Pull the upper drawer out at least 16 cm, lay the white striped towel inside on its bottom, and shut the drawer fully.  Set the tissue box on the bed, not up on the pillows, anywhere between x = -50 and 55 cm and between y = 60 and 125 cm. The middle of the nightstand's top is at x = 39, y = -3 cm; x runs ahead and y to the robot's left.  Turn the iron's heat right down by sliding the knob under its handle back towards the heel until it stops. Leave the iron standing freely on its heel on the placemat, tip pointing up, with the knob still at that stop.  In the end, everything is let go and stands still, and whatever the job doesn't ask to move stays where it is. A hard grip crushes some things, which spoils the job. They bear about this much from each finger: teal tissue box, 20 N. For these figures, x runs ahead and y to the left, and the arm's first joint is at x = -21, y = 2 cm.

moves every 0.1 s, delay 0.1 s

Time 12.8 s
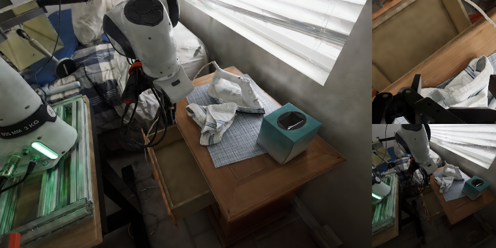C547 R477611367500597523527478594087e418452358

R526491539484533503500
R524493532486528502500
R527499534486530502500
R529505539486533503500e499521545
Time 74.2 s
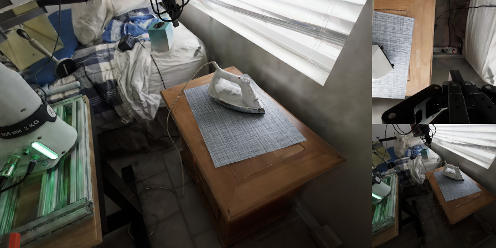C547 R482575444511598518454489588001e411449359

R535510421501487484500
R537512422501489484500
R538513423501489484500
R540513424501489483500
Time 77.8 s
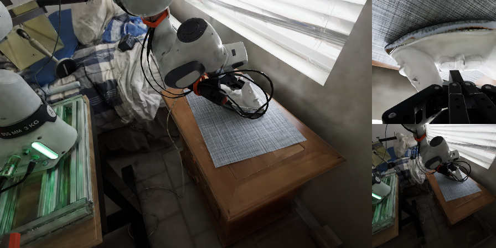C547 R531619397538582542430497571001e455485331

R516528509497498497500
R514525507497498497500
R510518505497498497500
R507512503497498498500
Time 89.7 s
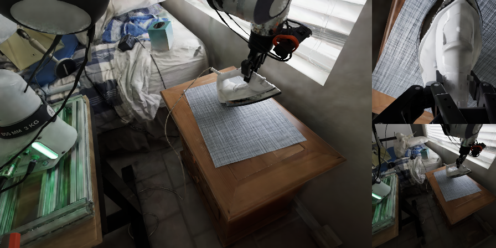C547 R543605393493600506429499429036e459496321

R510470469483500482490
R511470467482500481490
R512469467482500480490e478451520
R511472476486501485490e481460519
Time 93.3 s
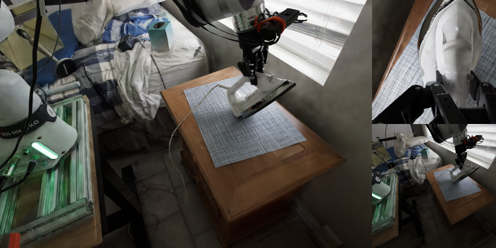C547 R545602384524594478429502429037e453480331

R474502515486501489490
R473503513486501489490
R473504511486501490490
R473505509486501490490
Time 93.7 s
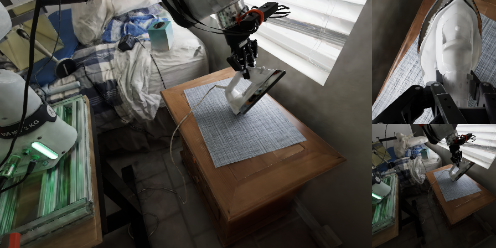C547 R540601391535588468429502429036e451477339

R473506508486501490490
R473506508486501489490
R473507508486500489490
R474507508486500489490
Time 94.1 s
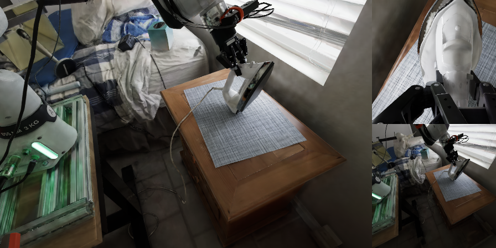C547 R535601397545579458429502429036e450476348

R474507507485501489490e494503536
R475507507485501489490e494506537
R477508507485501489490
R479508507484500488490
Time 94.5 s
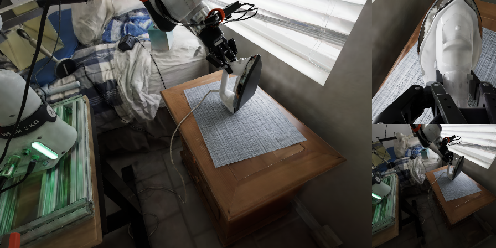C547 R529601402551570451429502430036e448477356

R481508506484500488490
R483508506484500488490
R490507501487501491490
R497505497490501494490
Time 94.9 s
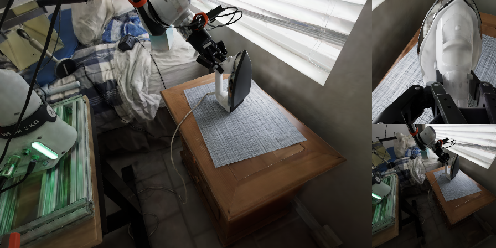C547 R522603407559557443430502429036e447480366

R502504493493501496490
R504503491494501498490
R505503490495501498490
R504503491495501498490
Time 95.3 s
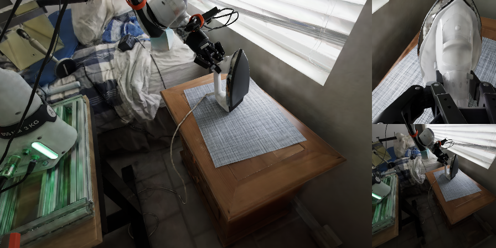C547 R522603407560555442429502429037e446482368

R503504493495500499490
R500505495497500500490
R499506497
R498507497
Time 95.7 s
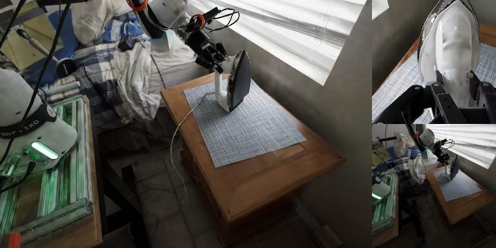C547 R523602406561551440429501429036e447483369

R498507498
R498507498
R498507498
R498506498
R498506498
R498506498
R498506498
R496507501498500500490
R495507504497500499490
R493508506496500497490
R492508508495501496490
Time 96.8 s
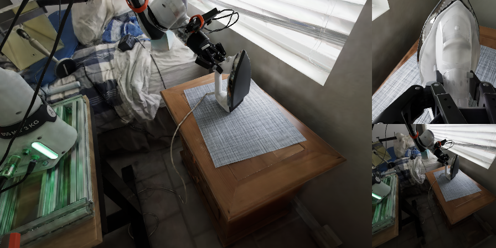C547 R522603406562549439429500429036e447484370

R492507509496501496490
R492506509496501496490
R494505507498501497490
R496504505
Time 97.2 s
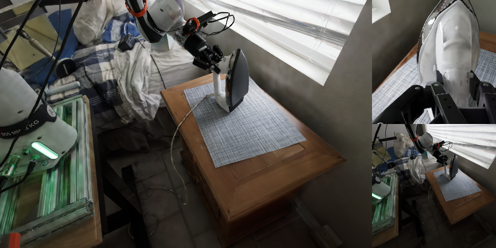C547 R520604408564543436429499429036e446487375

R498503503
R499502502
R499502501
R499502501
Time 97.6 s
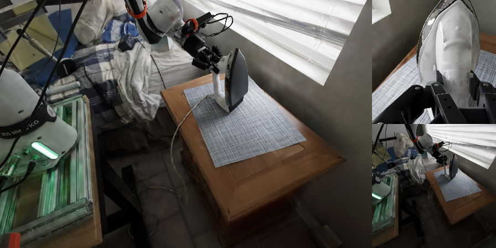C547 R520604408564541435429499429036e446488376

R499502501
R499502501
R499502501
R499502501
R499502501
R499502501
R499502501
R499502501501500500539
R499502501501500500539
R499502501501500500539
R500499503502500500530
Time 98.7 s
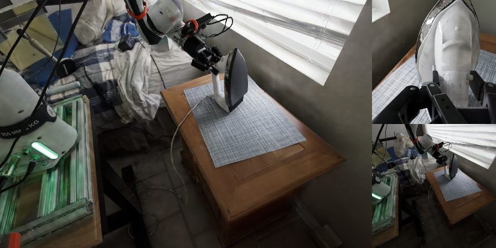C547 R519606407564541435429498430054e446489376

R501495505502500499521
R502493506502500499512
R500494505
R499495504
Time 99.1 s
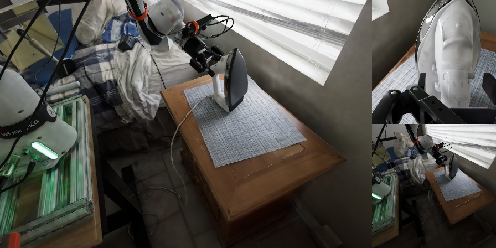C547 R520606408564542435429500430075e447490376

R498496501
R499497499
R499497498
R499498498
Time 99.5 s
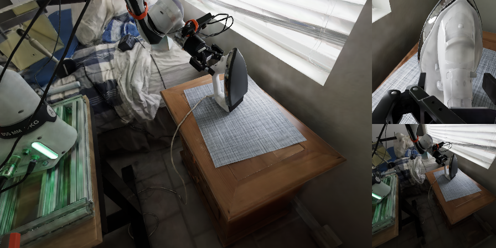C547 R520605409564542435429500430075e446489376

R498498498
R498499498
R490495505
R483490513
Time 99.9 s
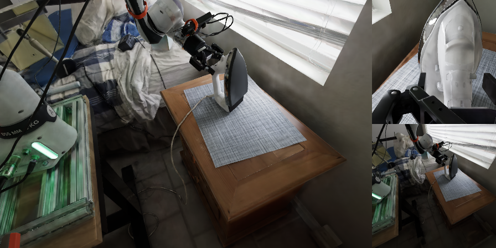C547 R520604409564542436429500430075e446489376

R477485521
R473482524
R470477521499501500500
R468475518499502501500
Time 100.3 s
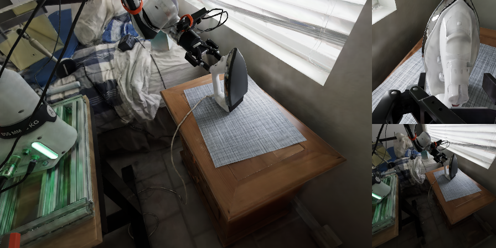C547 R514601417565544438430501428075e444486377

R465470507501502504500
R463464499504502506500
R461459490506502508500
R461456484508501510500
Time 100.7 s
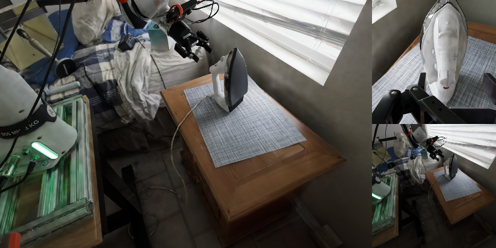C547 R505595421562549439430501429075e440480376

R461455481510500512500
R461455479510499513500
R472466482506499509500e462453471
R483478486502498506500e472470484
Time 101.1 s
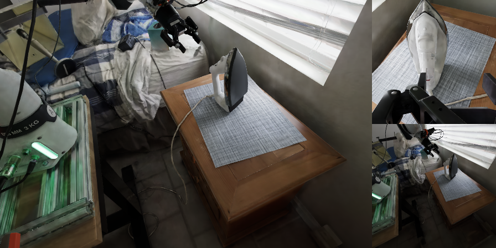C547 R494583418556562444428502431075e433466367

R491489492499498503500
R495498496499499503500
R498501498499499504500
R500501500499500504500
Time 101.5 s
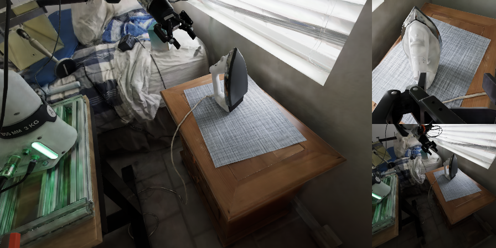C547 R490579415555563446429502430075e427459363

hold
R502498501
R502498502
R502498502
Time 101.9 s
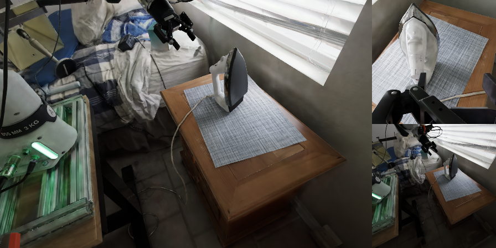C547 R490579415554564445429500430075e427459363

R501499502
hold
hold
hold
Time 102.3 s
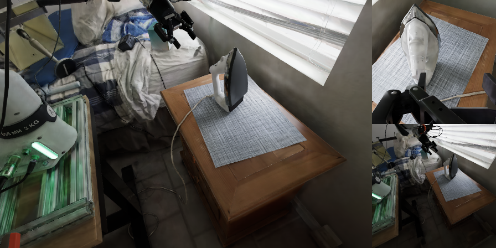C547 R491579415554564446429500430075e427459363

hold
hold
hold
hold
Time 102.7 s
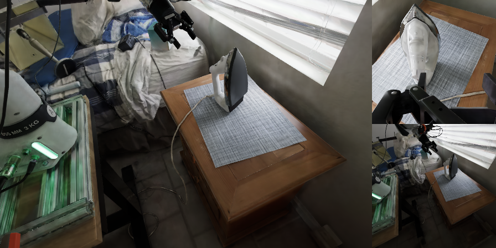C547 R491579415554564446429500430075e427459363

hold
hold
hold
hold
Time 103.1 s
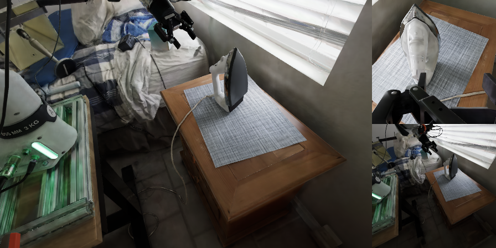C547 R491579415554564446429500430075e427459363

hold
hold
hold
hold
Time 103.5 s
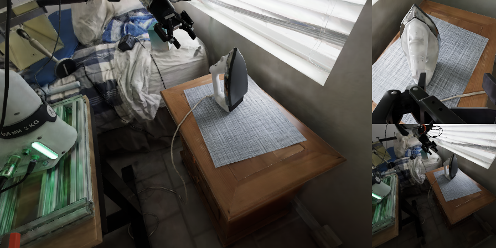C547 R491579415554564446429500430075e427459363

done
